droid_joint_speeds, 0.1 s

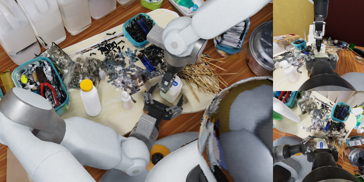R joints 54 68 -120 113 148 -28 26, 369 -131 107, 1 1 -100, 52 -86 0, 75. L joints 171 74 -65 -108 -68 -34 -53, 365 -131 60, 57 -73 -37, -78 -62 0, 87. Camera -34 177 1230, 35 -16 -92, -43 -90 0

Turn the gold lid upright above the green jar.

[0.24, -0.02, 0.02, 0.07, 0.13, -0.17, -0.02, 0.26, -0.11, -0.22, 0.18, -0.39, 0.33, 0.00, -0.23, 0.14]
